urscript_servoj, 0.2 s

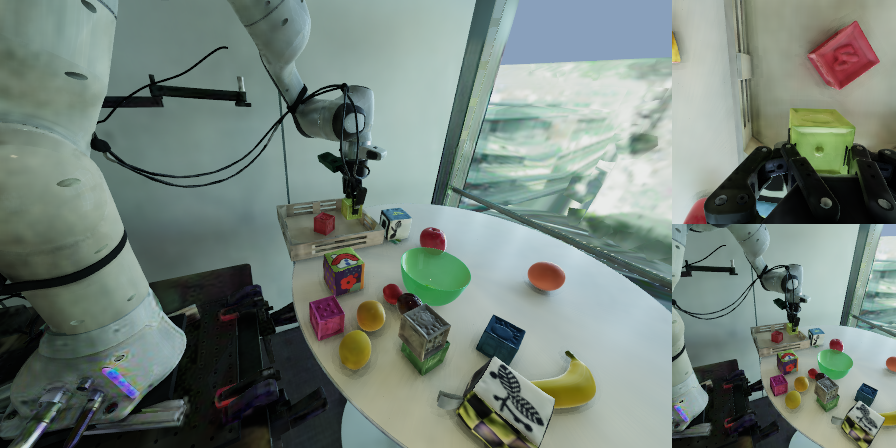R joints 30 24 -2 -113 1 137 29, 542 282 94, -1 -1 -100, 3 100 -1, 45. Camera 225 -362 428, 33 81 -48, 93 -36 2
servoj([0.5175, 0.4270, -0.0364, -1.9786, 0.0235, 2.3862, 0.5023])
rq_move(125)

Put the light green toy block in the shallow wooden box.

servoj([0.5220, 0.5257, -0.0329, -1.9568, 0.0289, 2.4784, 0.5202])
rq_move(242)
